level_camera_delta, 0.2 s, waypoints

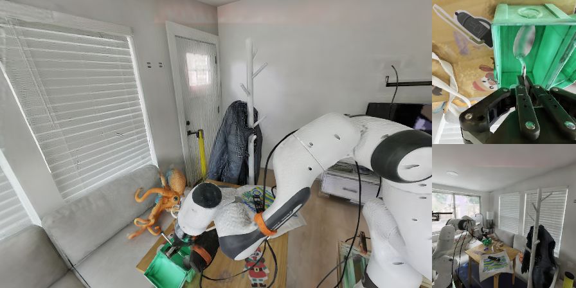R -173 557 434, -40 87 28, -57 0 -82, 7. Camera 618, -2 36 93, 100 6 0

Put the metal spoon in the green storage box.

R500510500502501502496
